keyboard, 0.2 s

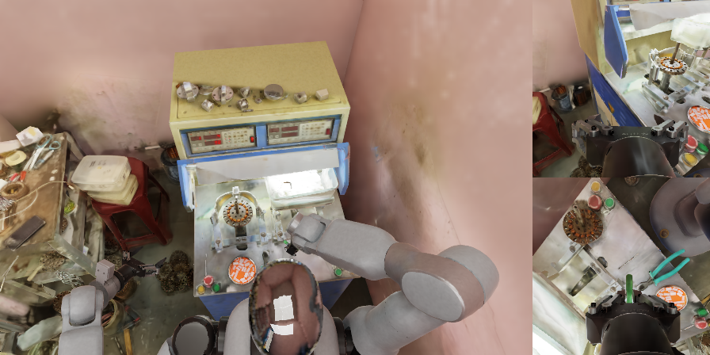R 80 1029 406, -12 96 26, -57 15 -81, 15. L -402 1062 393, 34 60 72, 91 -2 -41, 101. Camera 1226, 0 83 56, 100 1 0

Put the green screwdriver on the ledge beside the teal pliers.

R> a5 f20 s5 k3 e7 x15
